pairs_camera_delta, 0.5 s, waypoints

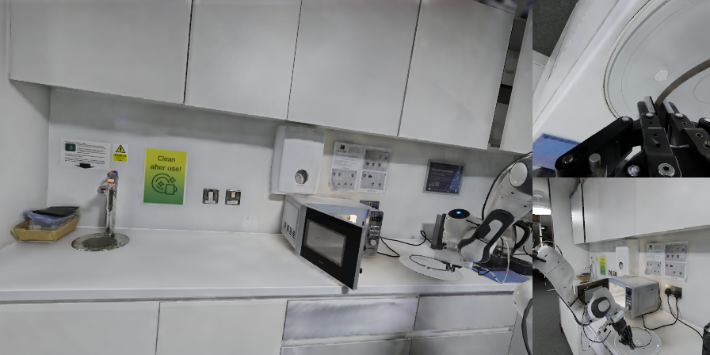R 864 427 1214, 26 83 49, -75 -15 64, 9. Camera 488, 12 -99 -10

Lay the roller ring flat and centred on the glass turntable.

position x=+1 y=+16 z=+4 rotation rx=+0.3 ry=+0.3 rz=+0.4 grip=+14
